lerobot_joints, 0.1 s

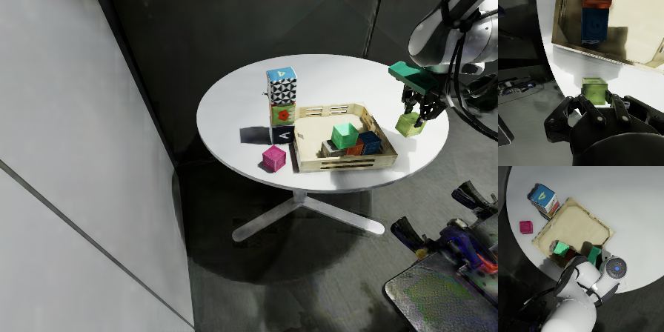R joints 2 27 -16 -130 19 156 71, 512 -152 89, 1 0 -100, 98 -19 1, 49. Camera 139 542 568, 66 -24 -71, -42 -90 -9
{"j1.pos": 2.0, "j2.pos": 27.4, "j3.pos": -16.3, "j4.pos": -129.6, "j5.pos": 19.3, "j6.pos": 156.0, "j7.pos": 71.2, "grip.pos": 55}

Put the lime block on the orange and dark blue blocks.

{"j1.pos": 11.6, "j2.pos": 16.1, "j3.pos": -20.9, "j4.pos": -133.1, "j5.pos": 11.2, "j6.pos": 147.9, "j7.pos": 84.1, "grip.pos": 9}
